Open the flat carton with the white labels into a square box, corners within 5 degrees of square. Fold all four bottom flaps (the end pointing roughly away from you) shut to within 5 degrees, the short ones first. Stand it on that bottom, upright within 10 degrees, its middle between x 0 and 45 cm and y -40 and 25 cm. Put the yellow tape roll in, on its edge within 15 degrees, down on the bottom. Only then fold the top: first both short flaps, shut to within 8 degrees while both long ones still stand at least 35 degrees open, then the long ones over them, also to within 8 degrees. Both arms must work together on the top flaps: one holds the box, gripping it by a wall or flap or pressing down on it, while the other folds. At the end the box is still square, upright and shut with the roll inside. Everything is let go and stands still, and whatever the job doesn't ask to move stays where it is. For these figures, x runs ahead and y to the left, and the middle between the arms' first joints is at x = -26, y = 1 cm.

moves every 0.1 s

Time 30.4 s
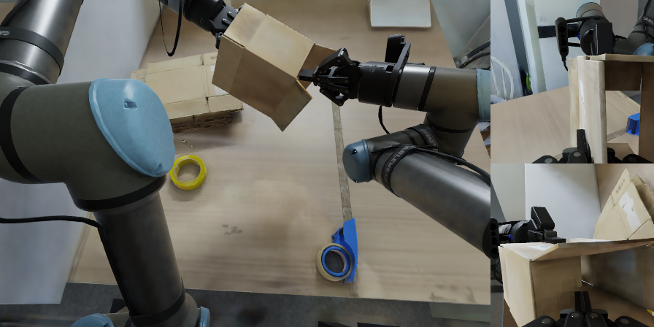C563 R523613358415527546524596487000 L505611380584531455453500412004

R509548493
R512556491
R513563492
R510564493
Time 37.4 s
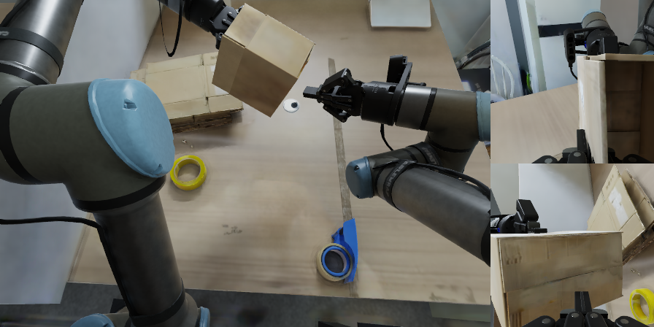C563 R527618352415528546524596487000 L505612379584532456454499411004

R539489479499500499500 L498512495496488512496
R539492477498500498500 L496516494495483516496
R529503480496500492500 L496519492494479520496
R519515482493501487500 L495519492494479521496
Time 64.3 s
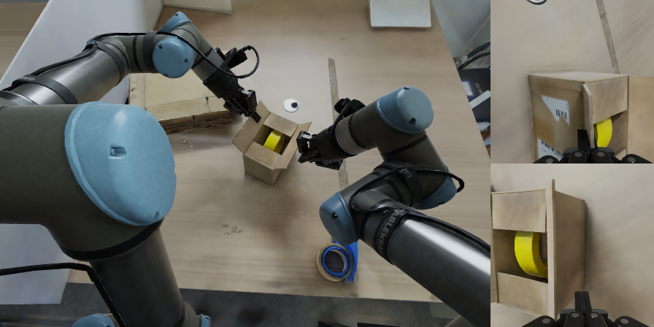C563 R526662335463590521579543455000 L500665367561571466562430466003

R473489515
R472490515
R472497516
R473503515
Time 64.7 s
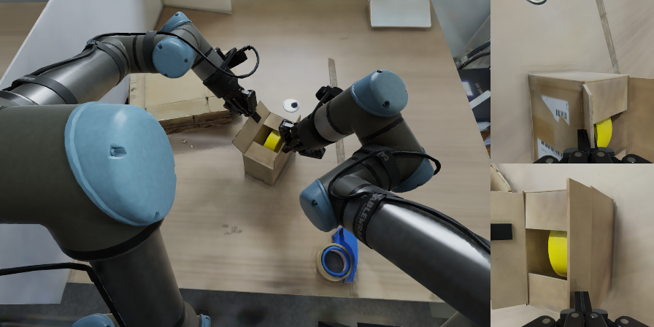C563 R516659340463590521579543455000 L500665367561571466562430466003

R477513513
R481517511
R488519507
R493517504
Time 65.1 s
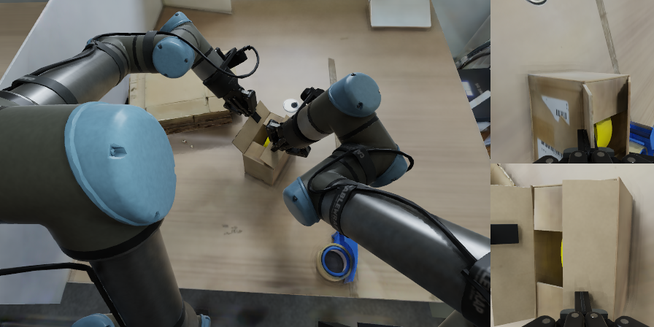C563 R510665344463590521579543455000 L500665367561571466562430466003

R497512501
R499510500
R500506500
R500504500
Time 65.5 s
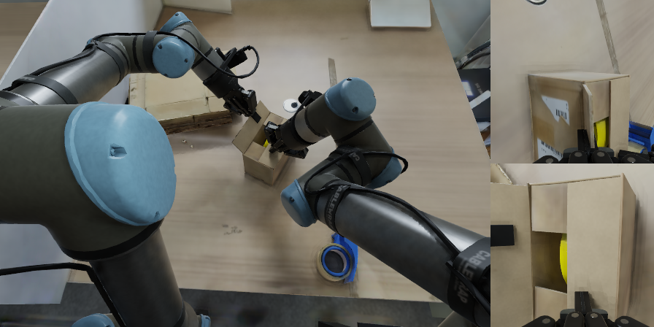C563 R509667345462590521578543456000 L500665367561571466562430466003

R501503499
R501503498
R501503498
R501503498
R501503498
R501503498
R501503498
R501503498
R501503498
R501503498
R501503498
R501503498 L500500500500500500537
R501503498 L500500500500500500537
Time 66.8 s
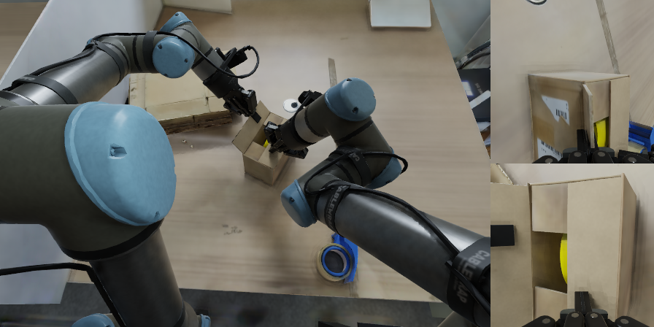C563 R509667345462590522578543456000 L500665367561571466562430466009

R501503498 L499490501500500500536
R501503498 L498479501500501500524
R501503498 L505472498500501500512
R502503498 L512474493
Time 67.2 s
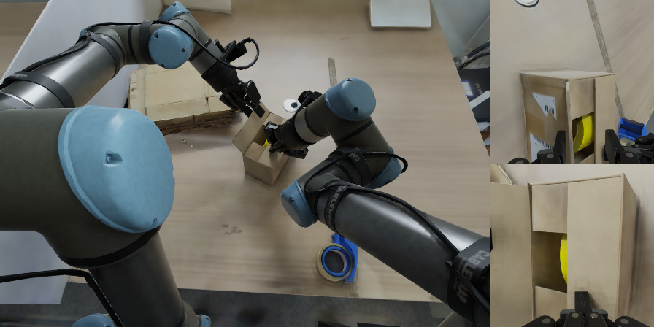C563 R509667345462590522578543456000 L501658367561571465562429465040

R502503499 L522483487
R501503499 L527489485
R501503498 L526501486
R501503498 L523508488
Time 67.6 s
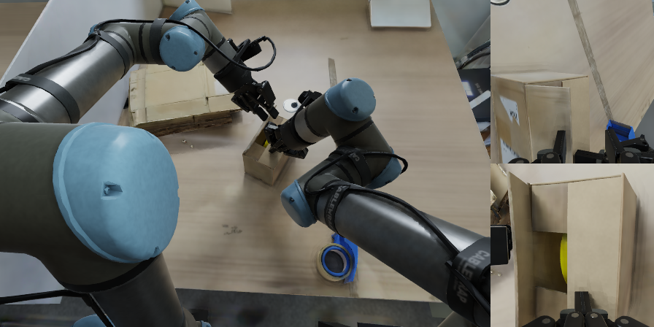C563 R509667345462590522578543456000 L510655362561571465562430465040

R502503499 L516516491
R502503499 L513520493
R502503499 L505519497
R501503498 L501517499
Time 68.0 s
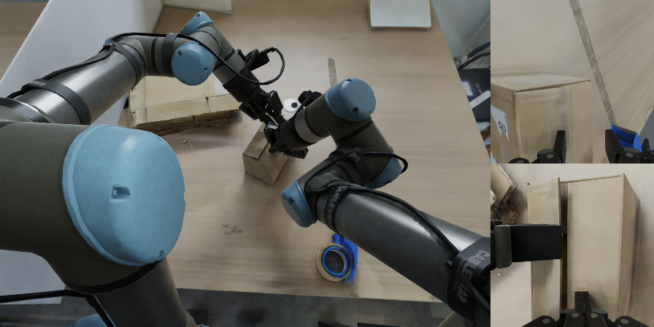C563 R509667345462590522578543456000 L514661360561571465562430465040

R501503498 L498511500
R501503499 L498509501
R502503499 L499505501
R502503499 L499504501
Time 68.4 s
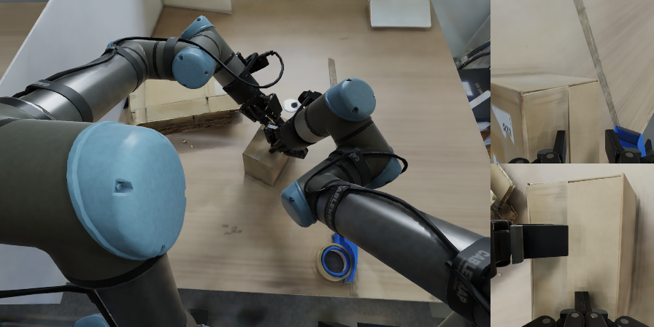C563 R509667345462590522578543456000 L514663360561571465562430465040

R502503499 L499502500
R501503499 L499502500
R501503499
R502503499
R502503499
R502503498
R502503498
R502503498
R502503499
R502503499
R501503498
R502495498 L499493500
R502486498 L499484500
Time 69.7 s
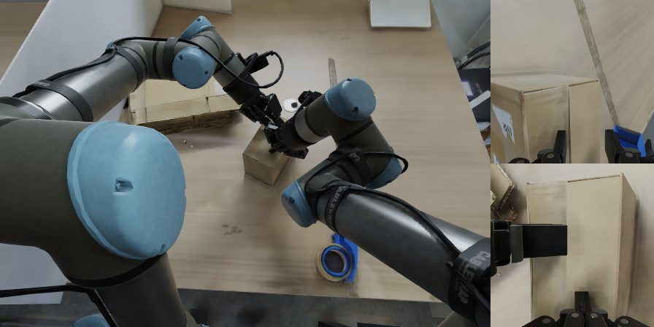C563 R510667344463590521579543455000 L514662360561571465562429465039

R507471493499500499514 L492469502
R510461490500500500508 L486460505
R518460482500500500522 L475459507
R522464479500500500510 L470463508
